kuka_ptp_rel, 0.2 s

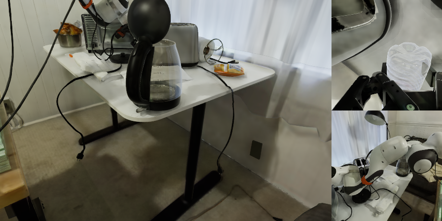R joints 31 70 -6 -53 -38 127 29, 774 291 30, 42 -40 -82, -29 79 -53, 59. Camera 117 -645 273, 57 67 -47, 77 -63 3

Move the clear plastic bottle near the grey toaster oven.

PTP_REL {A1 0.06, A2 0.12, A3 -0.13, A4 0.18, A5 0.15, A6 -0.03, A7 -0.09}
GRIP(20.0)
